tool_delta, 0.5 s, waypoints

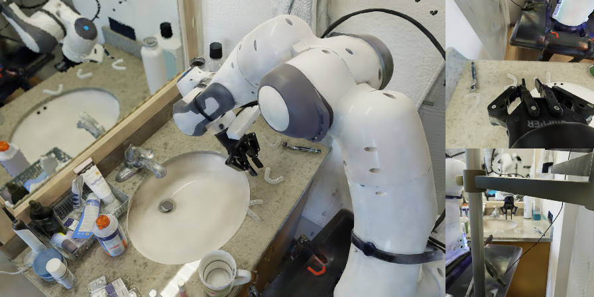R 98 846 620, 58 73 -36, -54 1 -84, 32. Camera 942, 0 77 64, 100 0 0

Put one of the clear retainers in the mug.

R473457528499504498501
